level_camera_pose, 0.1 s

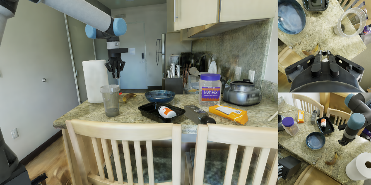R -146 141 950, 0 100 0, -79 -1 -62, 18. Camera 331, -2 26 97, 100 6 0
R464535488500600500421499438018

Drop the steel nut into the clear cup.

R464534488500600500421500438000
